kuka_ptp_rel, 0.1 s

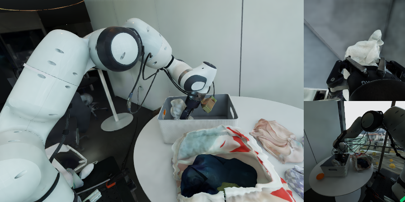R joints 10 45 3 -87 25 119 -122, 622 223 79, -25 36 -90, -88 -48 5, 87. Camera 188 -392 556, 36 85 -40, 87 -46 -20

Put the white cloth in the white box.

PTP_REL {A1 -0.52, A2 0.81, A3 0.51, A4 0.98, A5 0.10, A6 -1.31, A7 -1.36}
GRIP(88.0)
